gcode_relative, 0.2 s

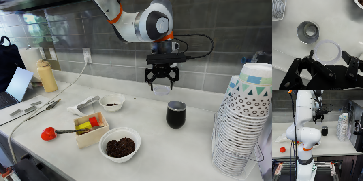R 592 -113 169, 3 -3 -100, -46 89 -4, 79. Camera 59 -323 425, 76 50 -41, 53 -85 -4

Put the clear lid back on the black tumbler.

G91 G1 X-2.6 Y-23.6 Z-6.6 A0.5 B-0.1 C-1.7 S69.0
